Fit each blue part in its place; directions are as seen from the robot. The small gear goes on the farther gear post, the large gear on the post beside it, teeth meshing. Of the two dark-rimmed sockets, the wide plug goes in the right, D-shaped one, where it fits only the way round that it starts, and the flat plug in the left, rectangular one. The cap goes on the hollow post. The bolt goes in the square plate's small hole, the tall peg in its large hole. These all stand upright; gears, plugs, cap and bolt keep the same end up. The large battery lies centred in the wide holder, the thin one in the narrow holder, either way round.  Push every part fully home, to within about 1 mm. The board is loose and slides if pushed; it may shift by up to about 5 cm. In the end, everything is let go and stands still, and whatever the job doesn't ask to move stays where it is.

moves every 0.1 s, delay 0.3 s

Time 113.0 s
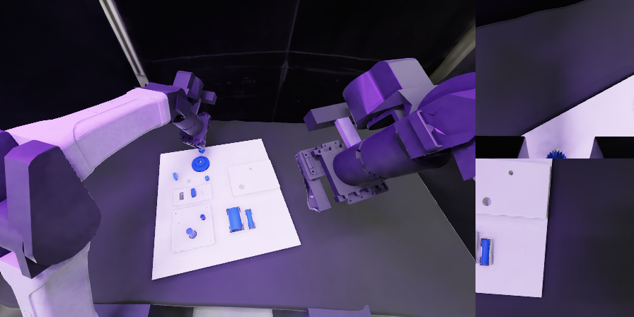C555 R544579286492596528596500529074 L467611345513589544596500472013

L500502499
L500502499
L500502499
L500502499
L500502499
L500502499
L500502499
L500502499
L500502499
L500504499
L500506499498500500490
L500507499
L500507500
L500506501
L500505501499499500490
L500506502
L500506503
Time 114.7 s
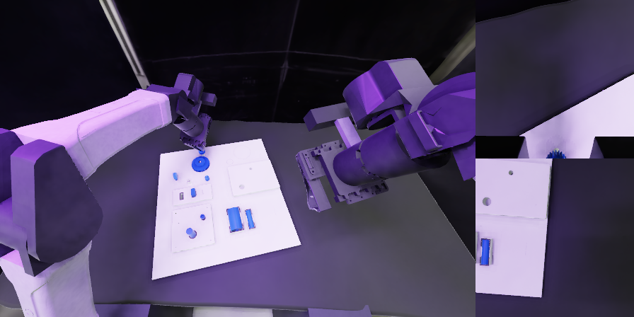C555 R544579286492596528596500529074 L467612345513589543596500472013

L500506503499500500490
L500505503
L500505502
L500506501498499500490
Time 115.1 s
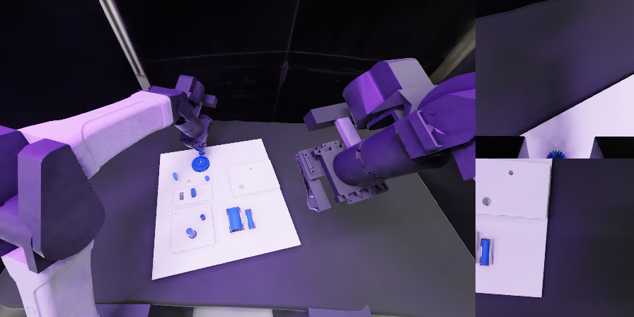C555 R544579286492596528596500529074 L467614345513590542596500472013

L500505501
L500505501
L500505501498500500490
L500504501
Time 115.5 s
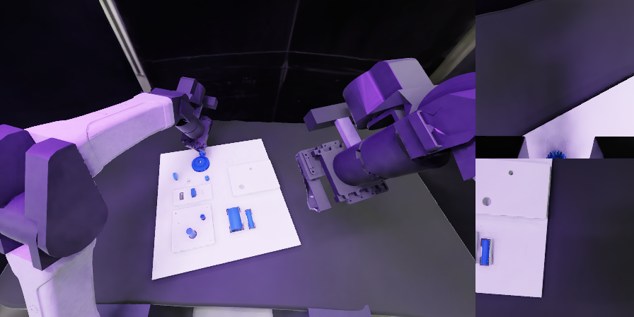C555 R544579286492596528596500529074 L467616345512590541596500472013

L500504501
L499504501498499500490
L499502501
hold
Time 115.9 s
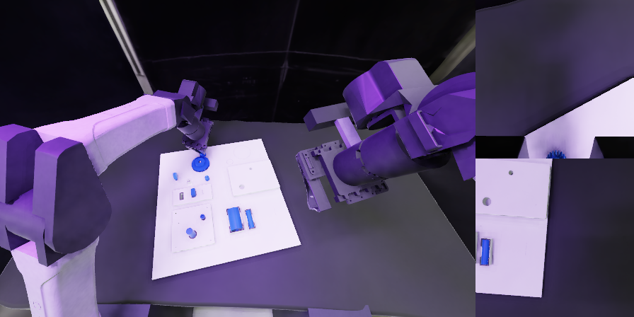C555 R544579286492596528596500529074 L467618345512591540596499472013

hold
hold
hold
hold
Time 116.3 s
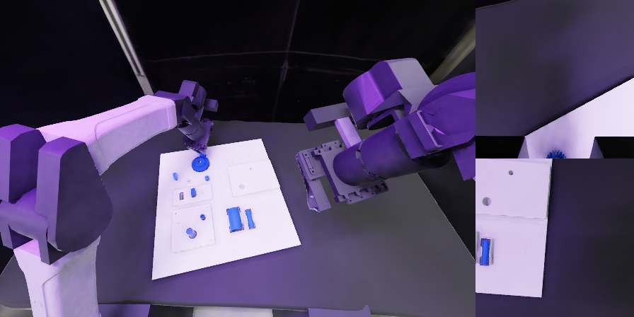C555 R544579286492596528596500529074 L467618345512591540596499472013

hold
hold
hold
hold
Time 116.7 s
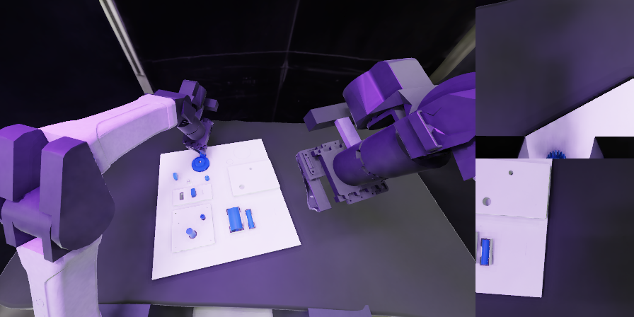C555 R544579286492596528596500529074 L467618345512591539596499472013

L500500500500500500516
L500499500500500500516
L500498500500500500515
L501494500
L501484501
